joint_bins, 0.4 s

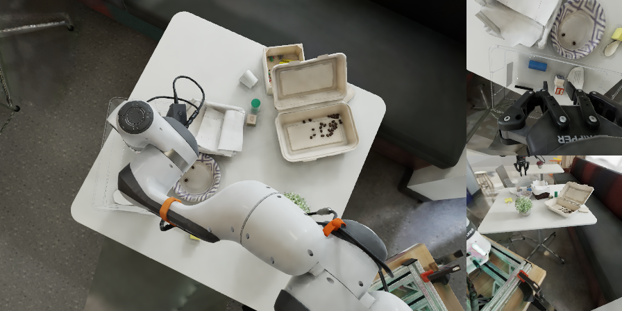R joints 16 45 6 -75 -2 124 -45, 713 283 162, 6 9 -99, -91 41 -2, 42. Camera 419 194 1244, 16 -9 -98, -48 -88 0

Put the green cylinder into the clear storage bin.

94 114 133 106 135 132 74 123
